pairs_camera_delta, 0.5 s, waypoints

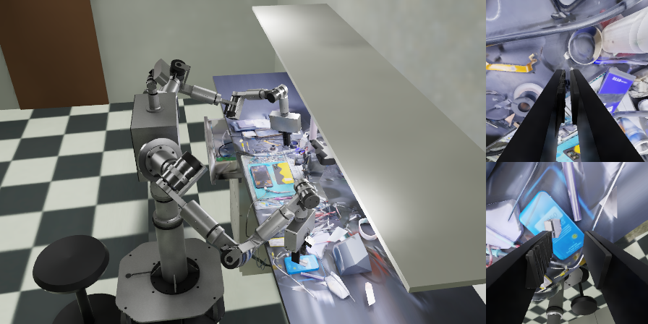R 194 323 1570, 3 83 55, -54 48 -70, 37. L 218 -97 2238, 13 78 61, 90 17 -40, 6. Camera 1218, 0 -83 -56

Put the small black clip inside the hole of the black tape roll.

R: position x=+0 y=+0 z=+0 rotation rx=+0.0 ry=+0.0 rz=+0.1 grip=-1 | L: position x=+22 y=-9 z=+13 rotation rx=+7.7 ry=+43.0 rz=+21.1 grip=-5
